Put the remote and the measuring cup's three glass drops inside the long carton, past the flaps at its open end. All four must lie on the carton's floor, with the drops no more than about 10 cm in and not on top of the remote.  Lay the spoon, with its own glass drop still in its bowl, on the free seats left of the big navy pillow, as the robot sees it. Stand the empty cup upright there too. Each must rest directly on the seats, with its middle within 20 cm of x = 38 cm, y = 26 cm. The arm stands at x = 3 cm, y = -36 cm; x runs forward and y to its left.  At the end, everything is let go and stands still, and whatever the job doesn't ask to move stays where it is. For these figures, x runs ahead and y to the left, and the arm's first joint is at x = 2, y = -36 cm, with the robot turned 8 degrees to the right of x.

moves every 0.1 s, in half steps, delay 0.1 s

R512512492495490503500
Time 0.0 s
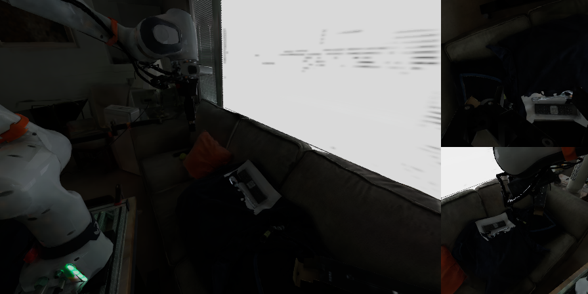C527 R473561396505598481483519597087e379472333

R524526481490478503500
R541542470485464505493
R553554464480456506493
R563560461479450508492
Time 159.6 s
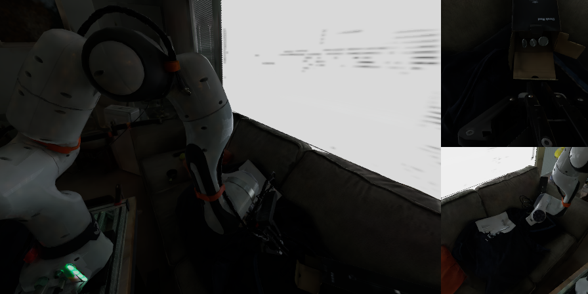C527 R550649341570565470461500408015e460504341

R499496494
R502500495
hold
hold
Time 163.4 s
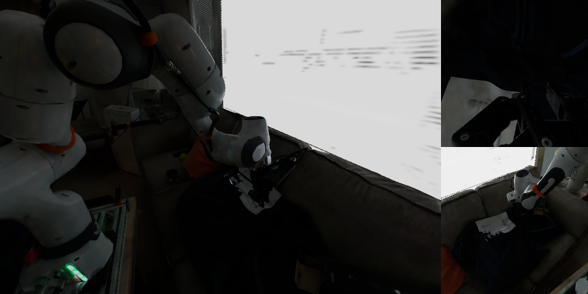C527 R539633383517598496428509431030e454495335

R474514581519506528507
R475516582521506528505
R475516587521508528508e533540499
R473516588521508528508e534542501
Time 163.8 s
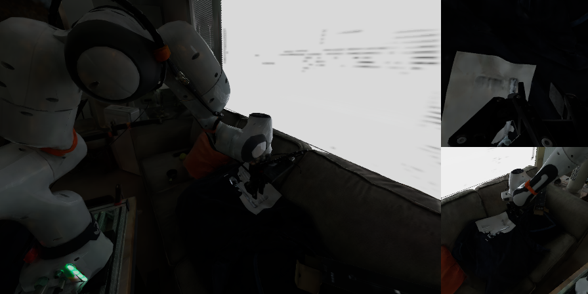C527 R535634395506600505423507436039e457499334

R474514585521506528505
R481510564515502521500
R483508556514500518508
R486506548511500517508
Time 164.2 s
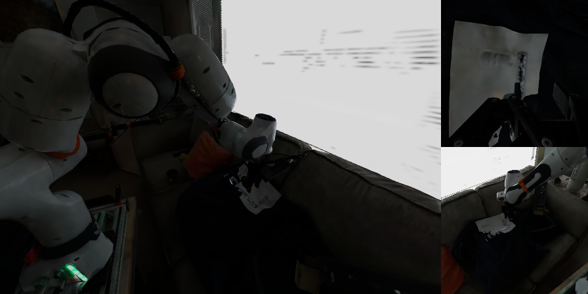C527 R532636407496599514419505442048e461504335

R484504544511498517506
R485502541510498515500
R487502536509496513500
R488500529508496512500
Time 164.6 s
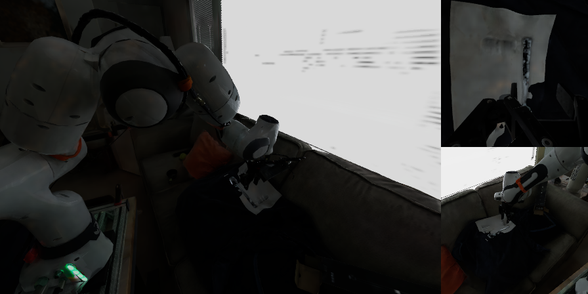C527 R531637413491598519417503445055e463508335

R489500526507496510500
R488498524506496508500
R487498522506496508500
R487496522505494509500
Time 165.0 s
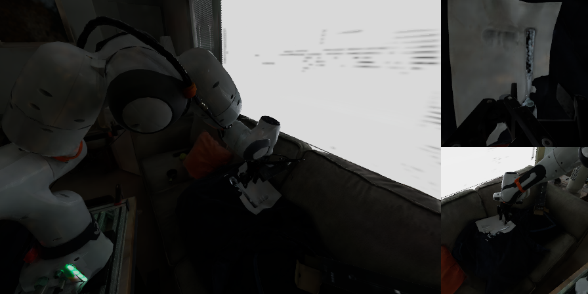C527 R530638416488597522416502446055e465510335

R489496517504494507500
R490496512504494507500
R491496509503494505500
R492494506503494505500
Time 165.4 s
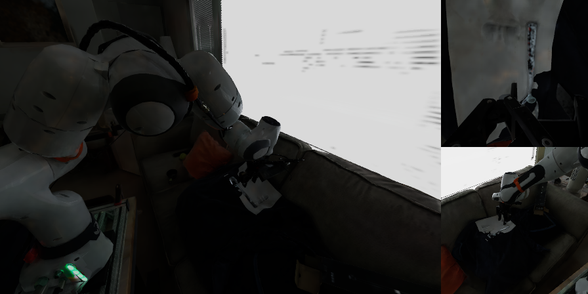C527 R529638418487596523415501447055e465511335

R491494505502494504500
R491494505502492504500
R493494504502494504500
R496496502
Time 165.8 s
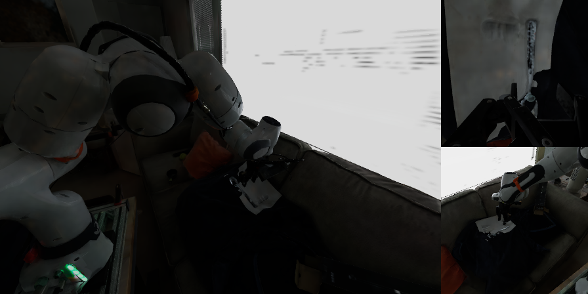C527 R529638419485596523416500446055e465511335

hold
hold
hold
hold
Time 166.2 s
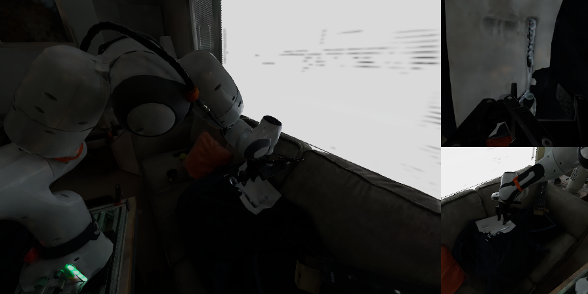C527 R528637419484596524417500444055e465511335

hold
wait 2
R496526502500500500489
R496554505499500498489
R494576510499498498476
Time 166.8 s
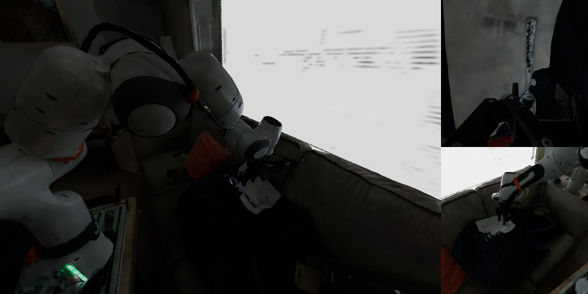C527 R528639419483596524417499444043e466513336

R499586512498498496484
R505582511497498495485
R510564511496498493495
R513552509497498490500
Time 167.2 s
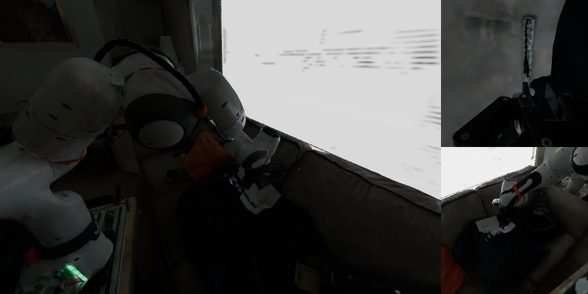C527 R525650420481595524417497444027e469518337

R513542509497500490500
R513536507497500490500
R512530505495500491500
R513528504495500491500
